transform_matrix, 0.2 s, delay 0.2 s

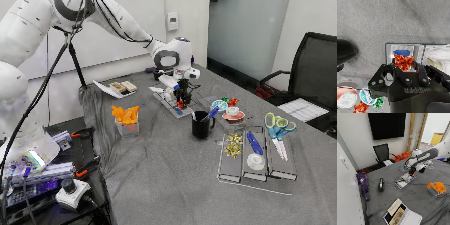R 670 53 39, -5 0 -100, -5 100 0, 56. Camera 246 -732 618, 33 75 -57, 89 -44 -7
matrix: -0.998 -0.049 -0.049 0.670 -0.049 0.999 -0.003 0.053 0.049 -0.001 -0.999 0.039; gripper: 0.056

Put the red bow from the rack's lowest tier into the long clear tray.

matrix: -0.999 -0.036 0.000 0.689 -0.036 0.999 0.003 0.051 0.000 0.003 -1.000 0.022; gripper: 0.016
